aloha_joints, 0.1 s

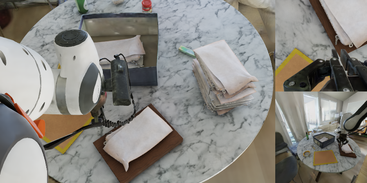R joints -7 -9 8 -157 3 146 -101, 381 4 116, -4 0 -100, -99 -16 4, 14. Camera -10 -192 869, 55 10 -83, 5 -99 -9
[-0.117, -0.158, 0.136, -2.742, 0.046, 2.551, -1.759, 0.16]

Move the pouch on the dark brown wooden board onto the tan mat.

[-0.101, -0.197, 0.135, -2.794, 0.066, 2.601, -1.787, 0.16]
